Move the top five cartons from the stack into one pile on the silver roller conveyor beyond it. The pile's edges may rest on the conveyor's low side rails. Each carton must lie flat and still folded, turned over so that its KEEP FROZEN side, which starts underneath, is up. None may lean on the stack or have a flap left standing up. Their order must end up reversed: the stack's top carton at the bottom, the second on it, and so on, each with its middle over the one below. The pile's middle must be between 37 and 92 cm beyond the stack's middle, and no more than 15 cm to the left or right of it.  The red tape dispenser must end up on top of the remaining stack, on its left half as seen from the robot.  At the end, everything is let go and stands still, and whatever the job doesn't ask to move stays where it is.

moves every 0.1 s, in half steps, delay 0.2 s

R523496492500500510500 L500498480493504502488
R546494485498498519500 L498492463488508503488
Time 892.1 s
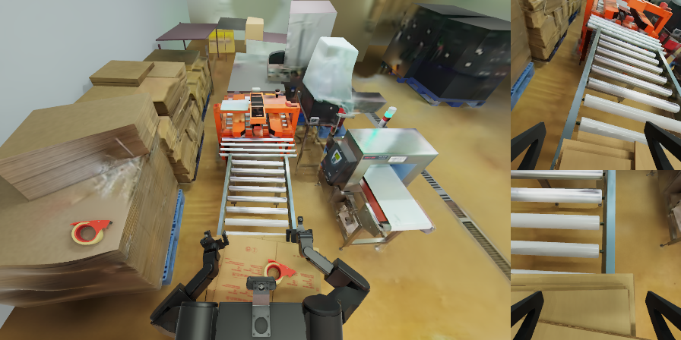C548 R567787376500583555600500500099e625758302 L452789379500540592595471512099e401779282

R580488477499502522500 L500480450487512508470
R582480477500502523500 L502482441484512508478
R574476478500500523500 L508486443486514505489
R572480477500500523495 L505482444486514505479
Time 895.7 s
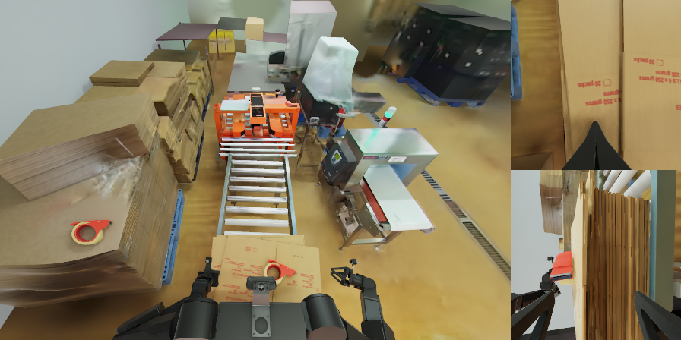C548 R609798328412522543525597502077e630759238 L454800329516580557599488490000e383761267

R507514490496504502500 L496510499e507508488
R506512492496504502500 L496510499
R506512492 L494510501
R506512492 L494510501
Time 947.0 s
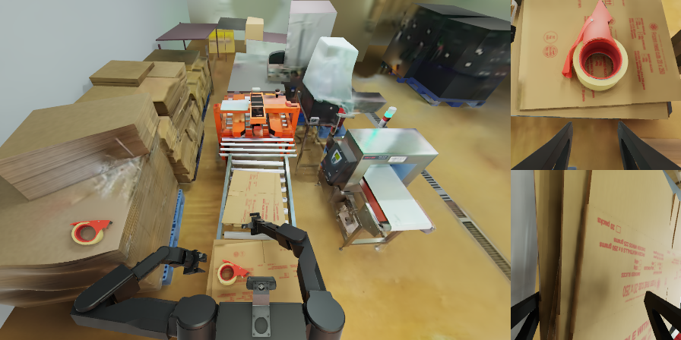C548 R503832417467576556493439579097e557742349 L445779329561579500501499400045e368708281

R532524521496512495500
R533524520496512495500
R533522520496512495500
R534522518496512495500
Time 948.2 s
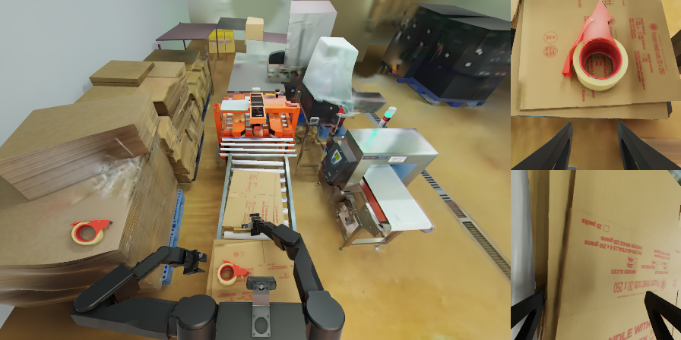C548 R503836418468579552494443582097e551744348 L445779329561579500501499400045e368708281

R516508505
R514506505
R514502508
R515502506
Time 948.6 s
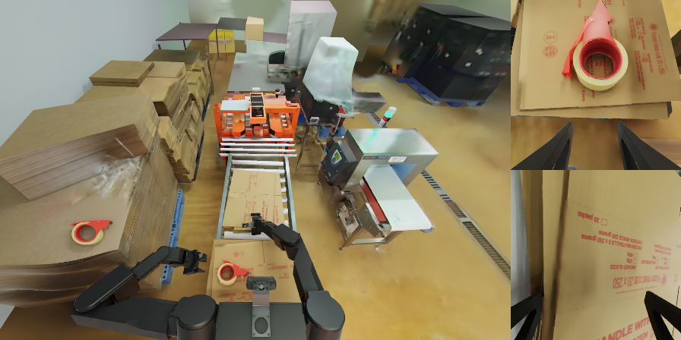C548 R505837419469580552494444582097e551744348 L445779329561579500501499400045e368708281

R514502505
R512502504
R510502503
R509502504
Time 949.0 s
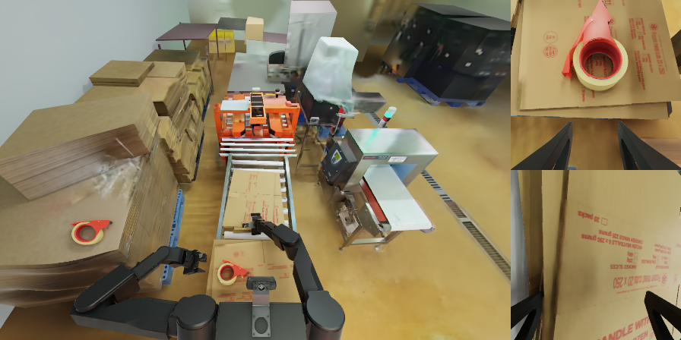C548 R505837419470579553495443582097e550745348 L445779329561579500501499400045e368708281

R509502504
R509500504
R510500503
R508500503
R509502502
R509502502
R509502502
R509502502
R508500503
R508500503
R509500502
R507502500
R507502500
R507494490
R506488479
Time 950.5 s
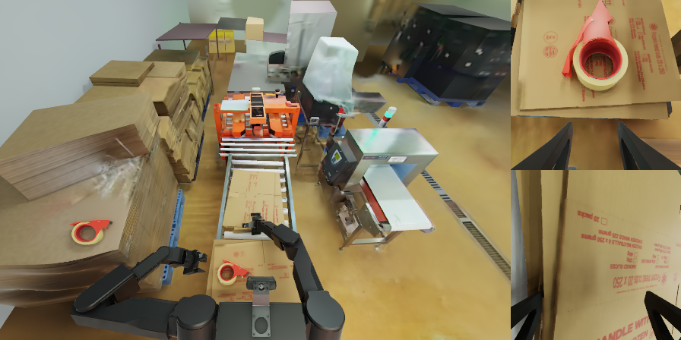C548 R505837420470579553495443582097e551744348 L445779329561579500501499400045e368708281

R499480462495498504500
R469466452494492508500
R437426450496486512500
R420396447495484514500
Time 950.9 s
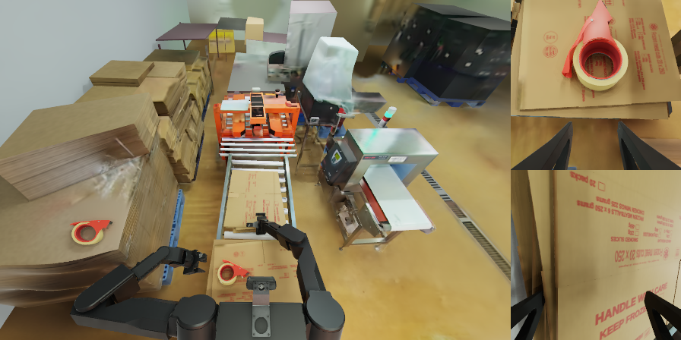C548 R516836420480580557498442581097e559742349 L445779329561579500501499400045e368708281

R424374465496482515500
R436372479496484512500
R445378484496486509500
R445380486497484510500
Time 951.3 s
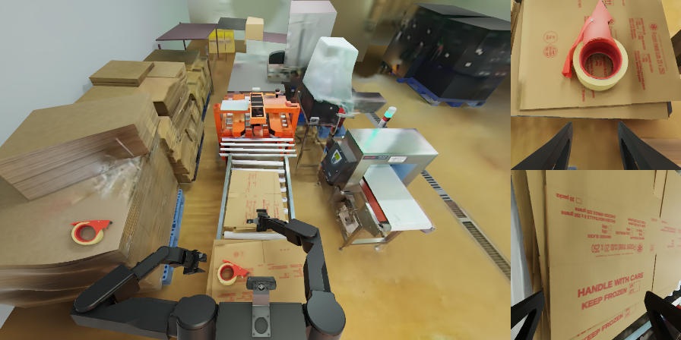C548 R515816419479580556499443582097e572730352 L445779329561579500501499400045e368708281

R450382487497484510500
R456382489498486509500
R453422482500486507500
R449466472500486507500
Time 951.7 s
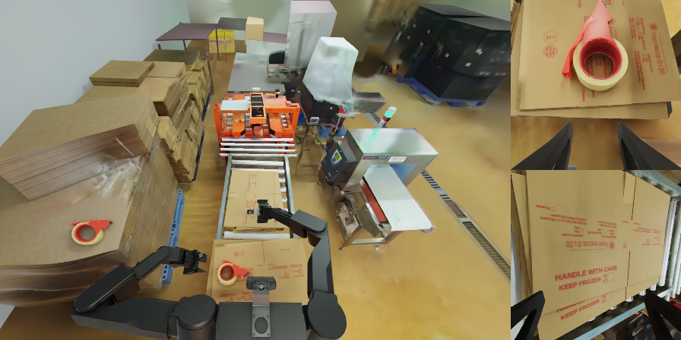C548 R515797423478580555499443582097e576719353 L445779329561579500501499400045e368708281

R447498460495486506500e500510500
R449506454494484505500
R450500460495486506500
R454494465499486504500
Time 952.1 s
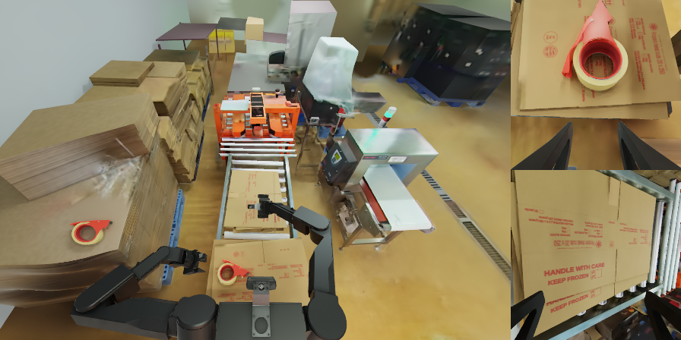C548 R515790425477579556500442582097e578715353 L445779329561579500501499400045e368708281

R462494474499488504500
R475496484499492502500
R486498492
R486498495
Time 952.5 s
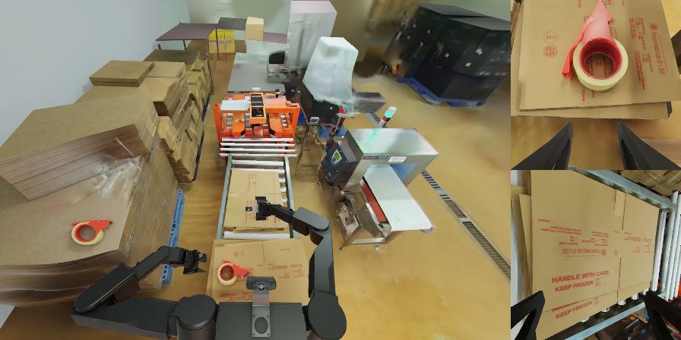C548 R511790421473580554497443582097e578715353 L445779329561579500501499400045e368708281

R491500496
R492500497
R494500498
R494500498
R496500499
R496500499
R496500499
hold
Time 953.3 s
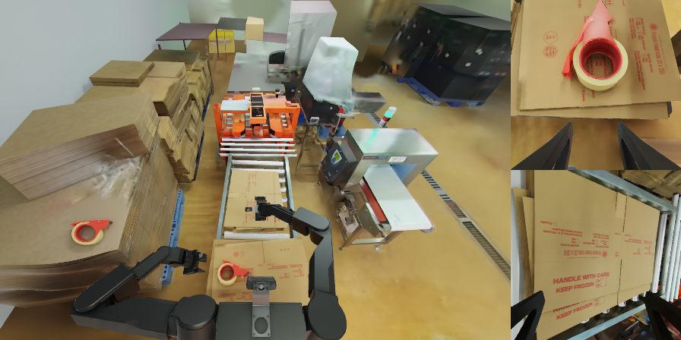C548 R510790420472580554496443582097e578715353 L445779329561579500501499400045e368708281

hold
hold
hold
hold
